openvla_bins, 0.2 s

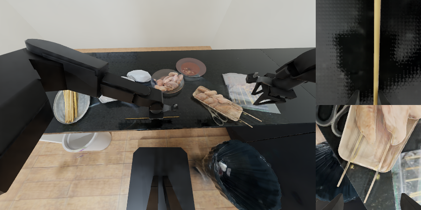R 432 -30 388, 1 49 87, 34 -82 46, 55. L -9 62 501, 0 51 86, 3 86 -51, 17. Base. Camera 478, 0 -50 -87

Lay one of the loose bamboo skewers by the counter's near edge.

128 128 128 128 128 128 140 127 118 115 128 125 129 47 128 128 128
